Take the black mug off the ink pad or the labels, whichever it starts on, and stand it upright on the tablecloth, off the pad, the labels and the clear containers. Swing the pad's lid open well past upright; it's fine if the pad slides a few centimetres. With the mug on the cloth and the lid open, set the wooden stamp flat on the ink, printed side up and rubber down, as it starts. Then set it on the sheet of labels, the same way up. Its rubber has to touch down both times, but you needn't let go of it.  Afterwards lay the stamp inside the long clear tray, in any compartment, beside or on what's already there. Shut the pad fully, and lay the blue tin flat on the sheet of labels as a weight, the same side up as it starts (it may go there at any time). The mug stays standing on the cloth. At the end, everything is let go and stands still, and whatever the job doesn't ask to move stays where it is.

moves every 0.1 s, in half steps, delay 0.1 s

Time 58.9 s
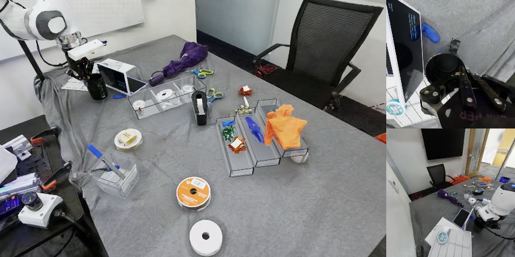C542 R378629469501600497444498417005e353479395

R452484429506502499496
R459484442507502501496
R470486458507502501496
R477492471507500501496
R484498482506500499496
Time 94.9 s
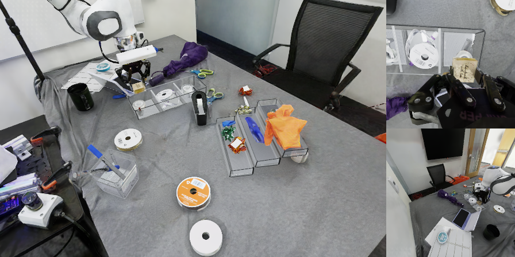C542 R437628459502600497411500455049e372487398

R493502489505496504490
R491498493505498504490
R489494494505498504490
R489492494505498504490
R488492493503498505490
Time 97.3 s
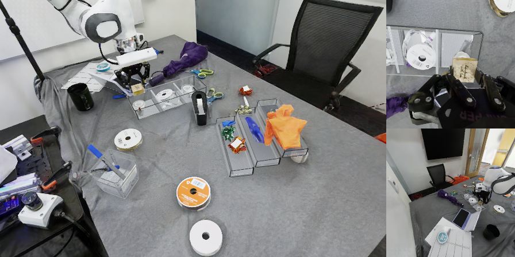C542 R436629457500600498411499453049e372487397

R513552510
R516556512
R517546514
R519546515
R519542515504502495490
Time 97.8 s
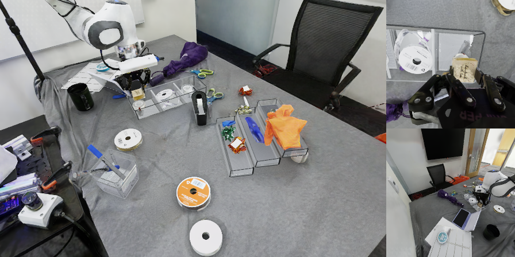C542 R435635456498600497411497454049e375490399

R519540515504502495490
R518540512504502495490
R517538511
R516534512
R516534512
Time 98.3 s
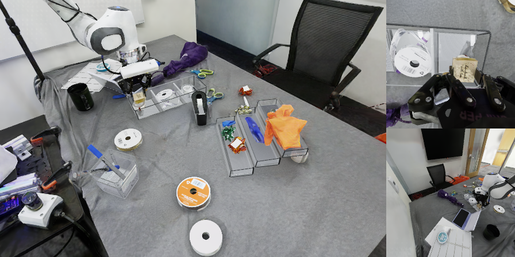C542 R436640456499600498411498454049e377492401

R517534514
R517530514
R516524512
R516520512
R516516512
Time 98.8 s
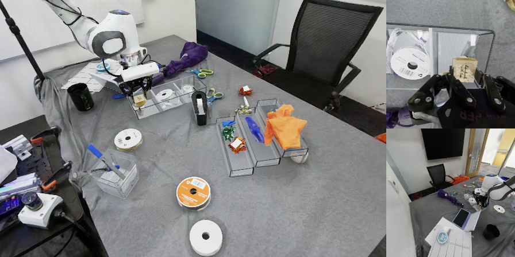C542 R436642457498600498411498454049e378494402

R516514512
R516516512
R513516510
R509512505
R506508502
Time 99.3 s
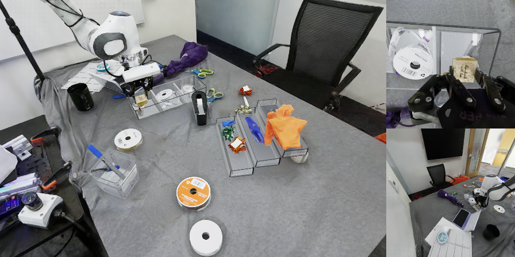C542 R437643458500600499411499454049e379494402

R503506500
R503506500
R501506498
R501506498
R501506498498500499514
R501506498498500499514
R501506498498500499514
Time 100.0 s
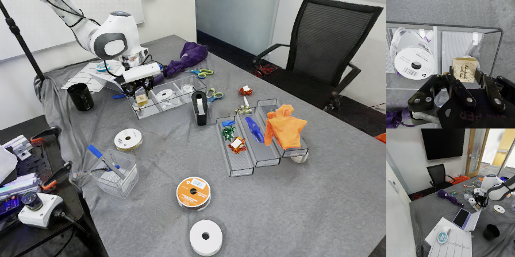C542 R438643458500600499411500455052e380495403

R501504498498498499509
hold
R501492498
R501490498
R498490499
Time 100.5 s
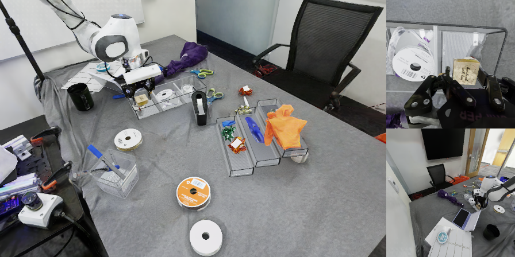C542 R438645458500600499411500454063e380496403

R497492498
R495492496
R495492496
R495458496
R495424496
R488382496
R481352495
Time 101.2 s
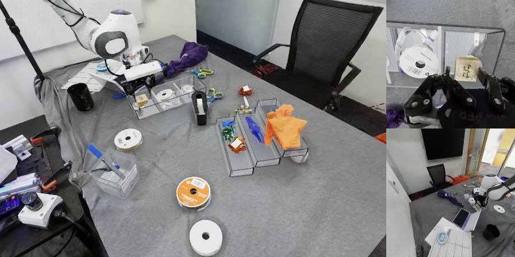C542 R439641459501600499411501454063e378494402

R456360501498490503500
R433380503498480503500
R411422509499464504500
R402454511499452504500
R396478515498446503500
